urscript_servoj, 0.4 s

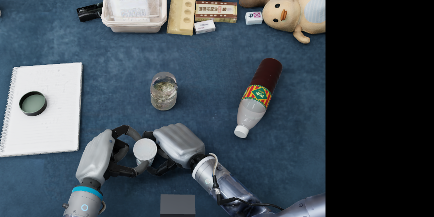R joints 35 -120 2 -83 -67 61 -27, 259 58 11, -17 74 -65, 98 21 -2, 35, tips 14 84 117, 12 115 147, -9 77 98, -18 85 79, -40 99 86. L joints -17 -119 16 -94 68 100 4, 252 74 73, 29 -86 -42, 95 32 0, 44, tips -18 87 114, -4 126 140, 9 86 83, 29 82 79, 45 94 67. Camera -1 9 716, 49 3 -87, 5 -100 -1
servoj([0.6095, -2.0866, 0.0279, -1.4444, -1.1780, 1.0597, -0.4682]) # right
rq_move(165) # right
set_thumb([0.014, 0.084, 0.117]) # right
set_index([0.012, 0.115, 0.147]) # right
set_middle([-0.009, 0.077, 0.098]) # right
set_ring([-0.018, 0.085, 0.079]) # right
set_little([-0.040, 0.099, 0.086]) # right
servoj([-0.2910, -2.0788, 0.2736, -1.6359, 1.1811, 1.7419, 0.0696]) # left
rq_move(149) # left
set_thumb([-0.018, 0.087, 0.114]) # left
set_index([-0.004, 0.126, 0.140]) # left
set_middle([0.009, 0.086, 0.083]) # left
set_ring([0.029, 0.082, 0.079]) # left
set_little([0.045, 0.094, 0.067]) # left

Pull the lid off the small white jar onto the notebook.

servoj([0.6089, -2.0813, 0.0300, -1.4604, -1.1709, 1.0629, -0.4817]) # right
rq_move(82) # right
set_thumb([0.015, 0.077, 0.128]) # right
set_index([0.016, 0.126, 0.150]) # right
servoj([-0.3565, -1.9898, 0.3098, -1.7024, 1.2186, 1.8611, 0.4706]) # left
rq_move(255) # left
